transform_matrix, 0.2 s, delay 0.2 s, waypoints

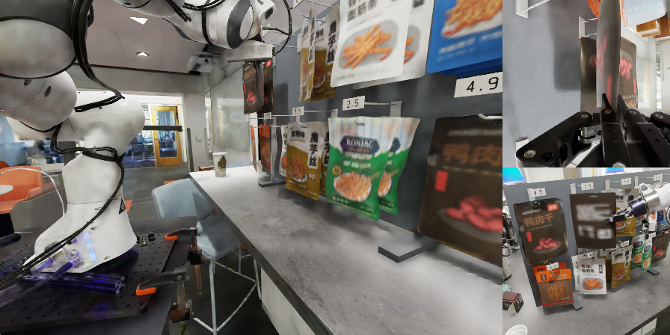R 455 267 522, 31 88 -35, -94 34 2, 8. Camera 316 -531 291, 13 97 -19, 99 -14 -3
matrix: -0.136 -0.941 0.309 0.455 -0.324 0.337 0.884 0.267 -0.936 0.020 -0.351 0.522; gripper: 0.008

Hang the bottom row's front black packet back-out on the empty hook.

matrix: -0.120 -0.950 0.289 0.469 -0.355 0.313 0.881 0.272 -0.927 0.003 -0.375 0.521; gripper: 0.007
